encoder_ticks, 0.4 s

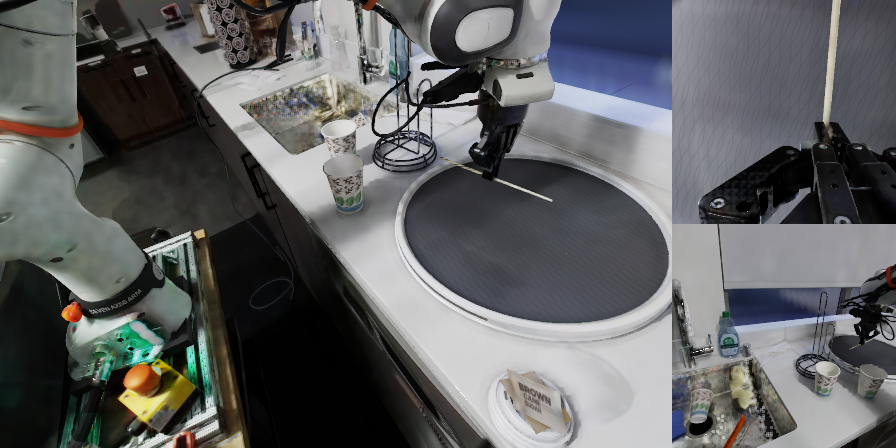R joints -1 32 -10 -94 8 128 58, 678 -116 285, 2 1 -100, 96 29 2, 3. Camera 264 -495 676, 19 71 -67, 90 -40 -16
2034,2417,1931,979,2140,3501,2705,3

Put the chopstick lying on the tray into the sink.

2091,2226,1924,811,2085,3474,2776,0
